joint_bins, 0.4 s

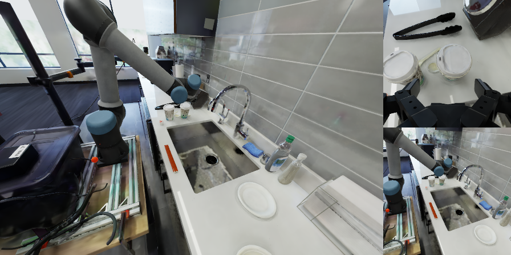R joints -188 -82 123 -128 -48 -89, 482 238 173, 5 67 -74, 99 -15 -6, 85. Camera 201 -607 565, 31 77 -56, 94 -34 5

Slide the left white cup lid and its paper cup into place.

121 139 131 129 150 109 255
